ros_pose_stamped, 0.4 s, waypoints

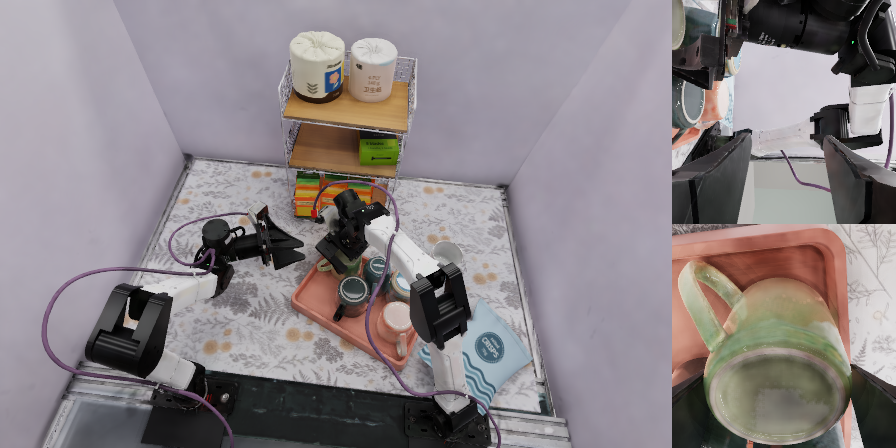R 376 -34 83, 17 29 -94, 83 -55 -2, 90. L 309 86 225, 36 -93 -2, 5 0 100, 53. Camera -115 -27 968, 56 4 -83, 10 -99 3
right_pose: {position: {x: 0.3759, y: -0.0343, z: 0.0829}, orientation: {x: -0.869, y: -0.465, z: -0.145, w: 0.091}}
right_gripper: {position: 0.0898}
left_pose: {position: {x: 0.3086, y: 0.0858, z: 0.2252}, orientation: {x: 0.699, y: 0.145, z: 0.113, w: 0.692}}
left_gripper: {position: 0.0528}

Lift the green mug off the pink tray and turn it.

right_pose: {position: {x: 0.3790, y: -0.0297, z: 0.0915}, orientation: {x: -0.866, y: -0.466, z: -0.160, w: 0.088}}
right_gripper: {position: 0.0679}
left_pose: {position: {x: 0.3091, y: 0.0768, z: 0.2254}, orientation: {x: 0.695, y: 0.138, z: 0.129, w: 0.694}}
left_gripper: {position: 0.0518}
